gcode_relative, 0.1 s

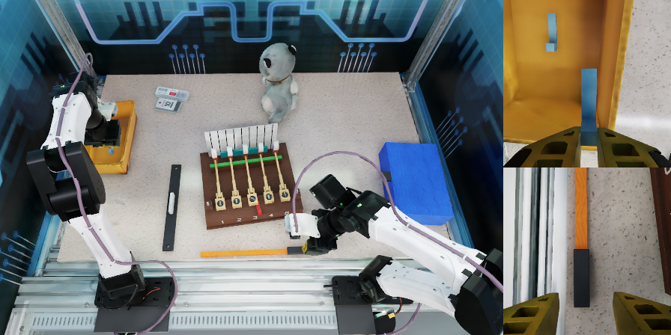R 113 -134 84, -1 43 -90, 100 3 0, 35. L 385 404 126, 13 1 -99, 7 -100 -1, 9. Camera -173 7 956, 50 0 -87, -1 -100 0

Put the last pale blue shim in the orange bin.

T1 G91 G1 X0.0 Y0.0 Z0.0 A0.0 B0.0 C0.0 S33.4
T2 G91 G1 X3.2 Y5.0 Z0.0 A0.0 B0.0 C0.0 S0.0
